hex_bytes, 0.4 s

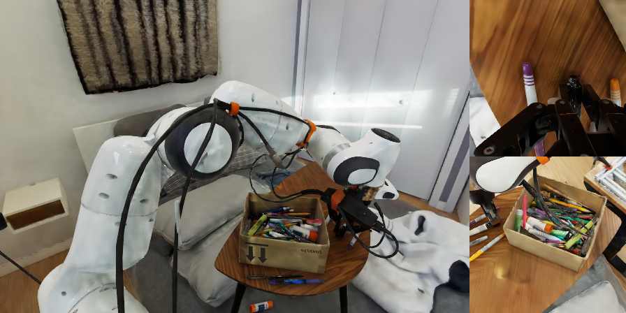R 315 566 580, -11 99 11, -67 -16 73, 16. Camera 586, -1 45 89, 100 3 0

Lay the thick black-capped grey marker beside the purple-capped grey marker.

7FD7F8804800800800FFD
